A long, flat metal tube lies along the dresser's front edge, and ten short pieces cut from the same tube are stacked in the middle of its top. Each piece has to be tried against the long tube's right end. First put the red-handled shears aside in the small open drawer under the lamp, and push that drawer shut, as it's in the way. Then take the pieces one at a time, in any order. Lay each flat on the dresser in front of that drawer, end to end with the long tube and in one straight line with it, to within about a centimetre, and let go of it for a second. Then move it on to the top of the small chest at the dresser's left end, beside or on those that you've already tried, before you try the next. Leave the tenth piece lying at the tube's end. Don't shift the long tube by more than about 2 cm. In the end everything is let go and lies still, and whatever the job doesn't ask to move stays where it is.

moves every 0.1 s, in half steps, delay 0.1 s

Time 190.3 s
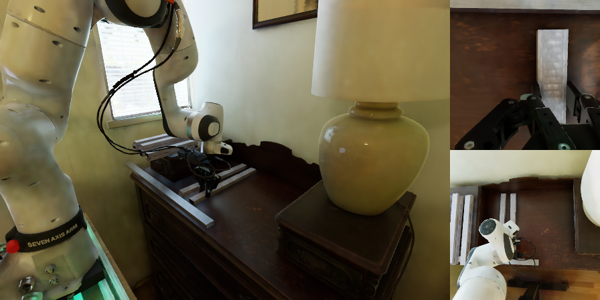C520 R479613437487598488429500570032e449461377

R497502497500500500468
R497502497500500500468
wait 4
R494470496
R491440493
R475410484500522500490
R459384475500540500490
R445400461497562499490
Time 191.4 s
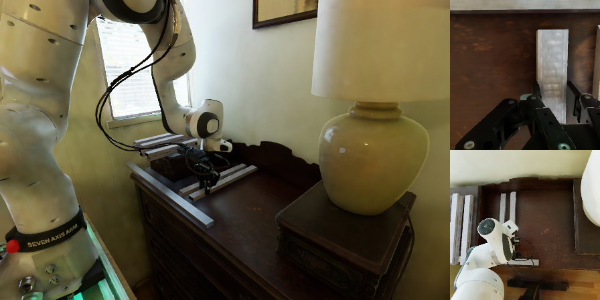C520 R478609438486599490433498574032e446459375

R436428454495576498490
R430456449495584498490
R428474454497588499490
R432482459499590498490
R437482462499590496490
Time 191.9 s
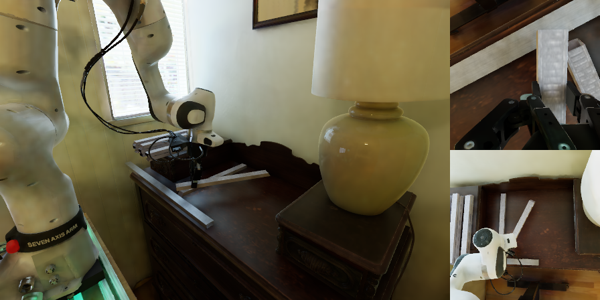C520 R467601434482598497476499597032e433450371

R442480466499590496490
R448480468498590494490
R455478470498590494490
R460480472498590494490
R489480453498588494490
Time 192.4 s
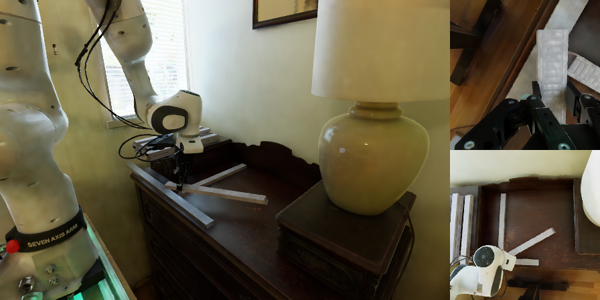C520 R456601430483598506534500594032e424447369

R516482434499586496490
R562482398499566496490
R597484370499546496490
R623484354499526498490
R631486349500510500490
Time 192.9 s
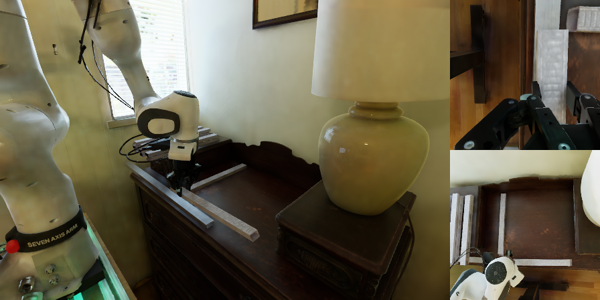C520 R464600416489599511571500570032e418445365

R628488350
R626488357500494504490
R622496369501492504490
R619506379502492506490
R593538412503492507490
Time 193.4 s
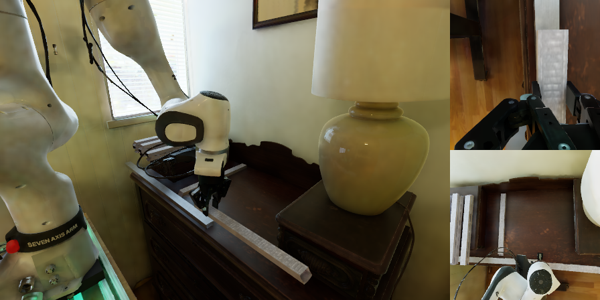C520 R489599387493599510574498567032e425445359

R570568442503492509490
R540576476503492509490
R525574497505492507490
R515550505503494503490
R512526504503494501490
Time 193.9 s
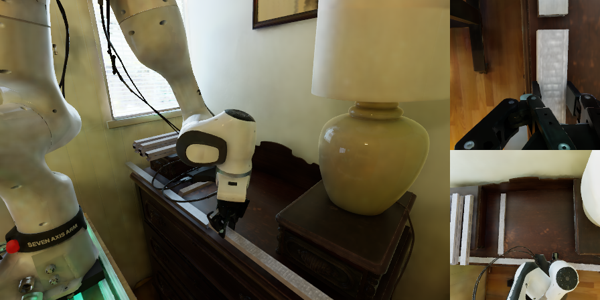C520 R499609377490599510574500567032e440451355

R511506502503494501490
R511496500502494499490
R508494499
R506494498
R504494499
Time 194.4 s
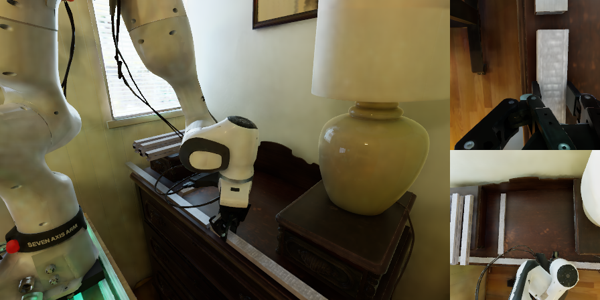C520 R500611378490599511573500568032e444453355

R501496497
R499496496
R497498497
R496498500
R496498501
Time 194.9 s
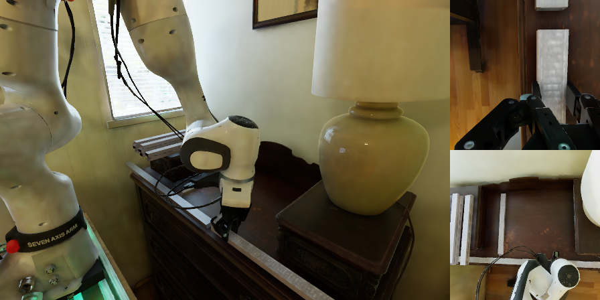C520 R501611377490599511572499569032e444453355

R495498504
R497496503
R499496503
R499496503
hold
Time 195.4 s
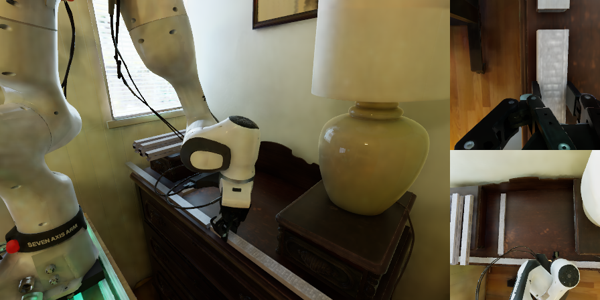C520 R500611377489599511572500570032e444453355

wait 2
R492502507
R487508516
R482512520
R479516518
R484516514
R489514511499506498490
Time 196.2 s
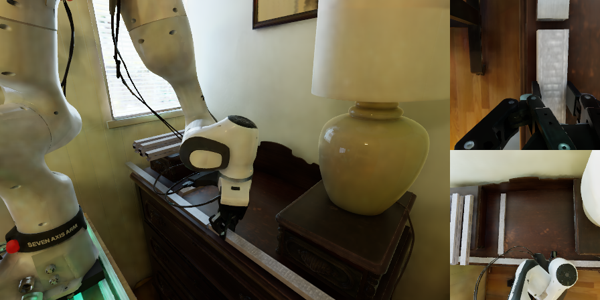C520 R499611379488599511571500571032e444453355

R495512508499506498490
R496512508499506496490
R496512508499506496490
R496512508499506496490
R498510505499506498514
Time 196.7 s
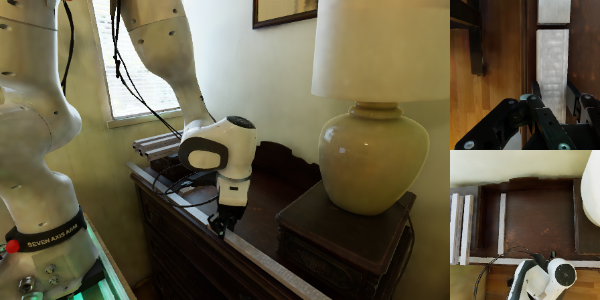C520 R498612380489599511571500570032e444453355

R499510503499504498514
R501506497499502498514
R502504495500502500508
R500504496
hold
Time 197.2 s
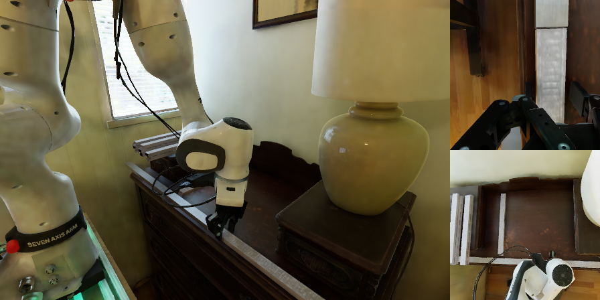C520 R497613381490599511573499569047e444453356

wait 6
R503502501
hold
hold
hold
hold
hold
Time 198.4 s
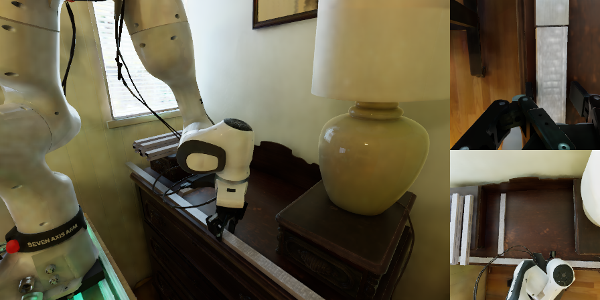C520 R498613381490599511573500568047e445454356

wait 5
R500500500500498500460
R500500500500498500460
R500500500500498500460
R500500500500500500466
R498500501500500500468
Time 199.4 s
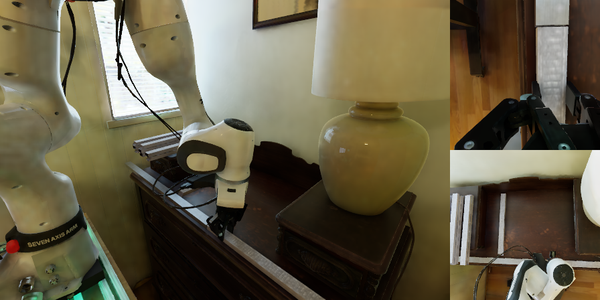C520 R498613381490599511573500569032e445453356

R498500501500500500468
R498500501500500500468
R498500501
R498500501
R498500501
R498500501
R498472494
R498444490
R485396499
R473352508
R444332538499496498490
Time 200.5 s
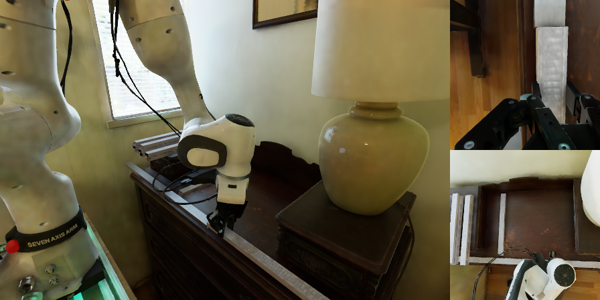C520 R498608381489599512573500569032e439451356

R415330564497494497490
R391344581496490495490
R380360590494490496490
R377378593493484494490
R380390596493476494490
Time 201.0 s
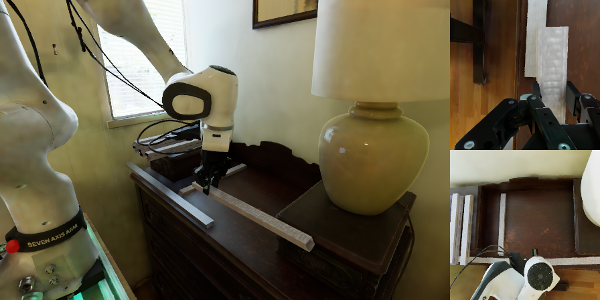C520 R485582398487598513566499575032e409443358

R385412603495460493490
R389428608496448495490
R397450609496436495490
R409464611497426497490
R419474614497422499490
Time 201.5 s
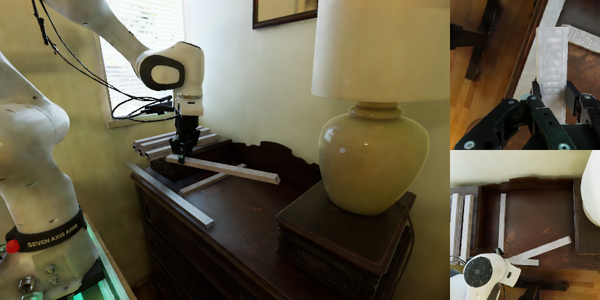C520 R463568421486599507538499592032e389443357

R426480615498420501490
R430486616498418501490
R433488619496416501490
R434490621496414501490
R433490625496414501490
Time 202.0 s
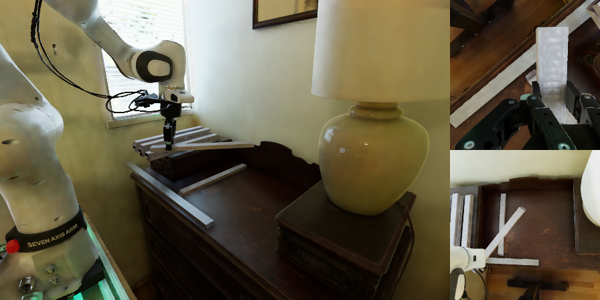C520 R446565443486599500486498599032e393443359

R437492622496418501490
R440496619496422501490
R454518600496436501490
R467540583496448501490
R486552554496466501490
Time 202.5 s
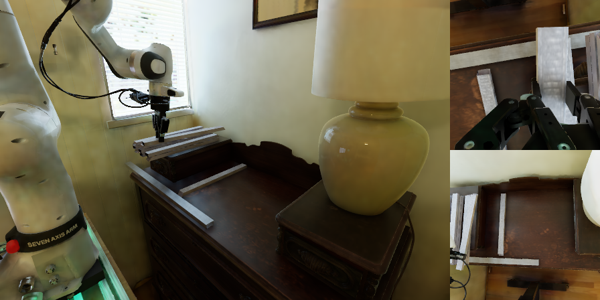C520 R432565464489599492440499580032e406444368

R501556536499480503490
R510538526500492500490
R513518519
R514502516
R516496513
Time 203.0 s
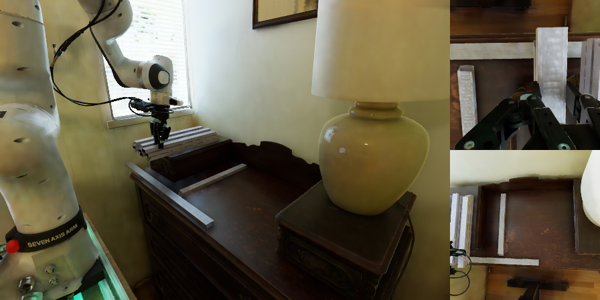C520 R429574468486598489431499572032e417447375

R514494510502502495490
R516494509502502495490
R514496508
R510498505
R507500502
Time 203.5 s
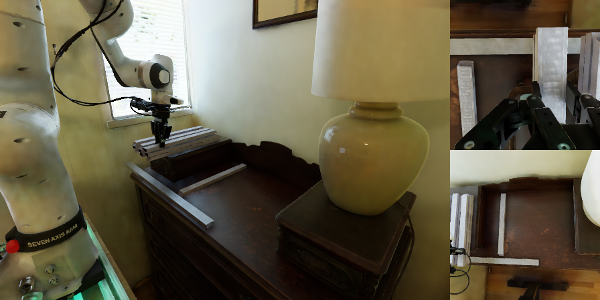C520 R430573469488599490430499572032e417447376

R504500500
hold
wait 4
R496506501
R496510501
R496510501500498500515
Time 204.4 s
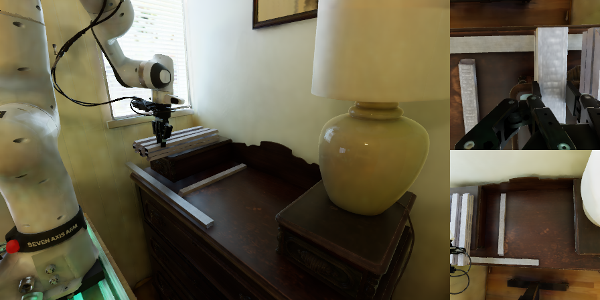C520 R431573470489599490431499573032e417447376

R496508501500498500515
R496506500500500500515
R496502500500500500508
R497502497
R497502497
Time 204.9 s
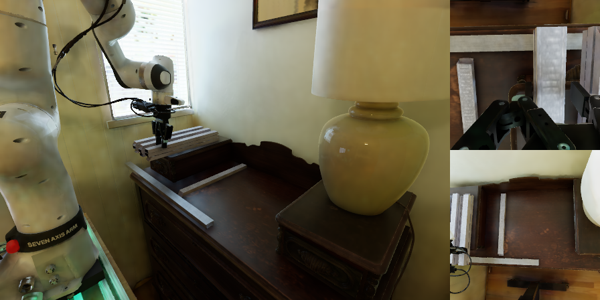C520 R431574470489599490431499573047e418447376

R497502497
R497502497
R497502497
R499502496
R499502496
R506476493
R514448491
R555446465
R593448440496500501500
R623486418497498503513
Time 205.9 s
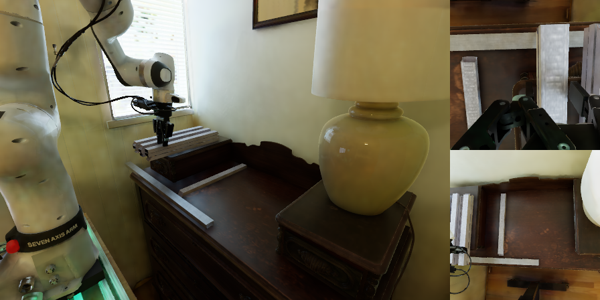C520 R435571469489599491432500573046e417447375

R635524405498496505513
R621572408496496508510
R607606420498496505500
R580632445500494504500
R555650465501494504500
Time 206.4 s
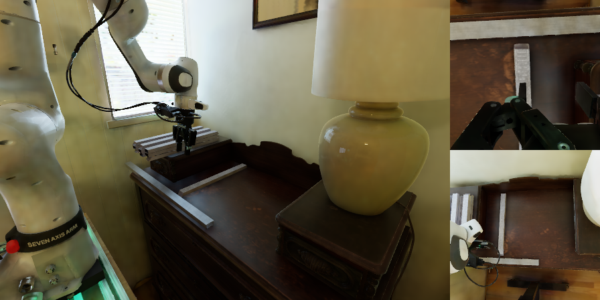C520 R459579453489599488433502574059e422447372

R530642483502494506500
R517628494502496506500
R508596504
R505572507
R506540511
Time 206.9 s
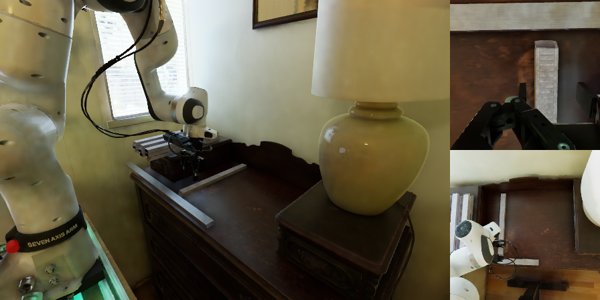C520 R464603448486598489431499573059e439455378

R511516511
R512504508
R513498506
R512500504
R511500502
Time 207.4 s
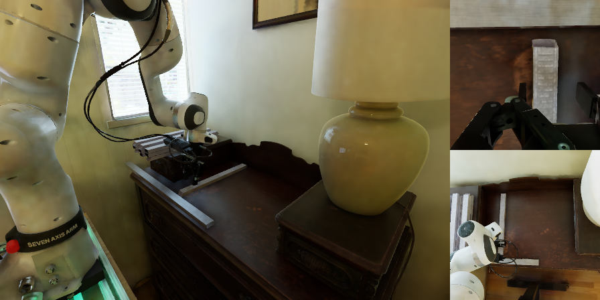C520 R463606449486598489431498572059e442458379

R509500501
R504500500
hold
hold
hold
